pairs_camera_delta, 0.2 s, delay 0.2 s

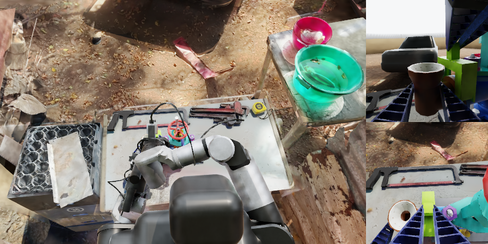R -117 63 1074, -3 -41 91, 100 -4 1, 16. L -167 99 1127, 23 -95 23, 97 22 -10, 43. Camera 1204, -2 -44 -90

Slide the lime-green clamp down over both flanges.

R: position x=+1 y=+6 z=-3 rotation rx=+1.9 ry=-0.7 rz=+0.3 grip=-16 | L: position x=+2 y=+1 z=+1 rotation rx=-0.1 ry=+0.1 rz=+0.2 grip=-16
